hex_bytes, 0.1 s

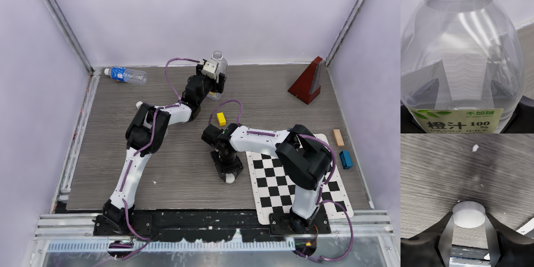R 78 934 350, 0 100 1, 94 0 34, 38. L 44 835 769, 50 0 87, 87 3 -50, 68. Camera 949, -3 87 50, 100 3 0

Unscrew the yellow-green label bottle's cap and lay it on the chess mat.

80080080080B800805FFF8008008008008008009E6
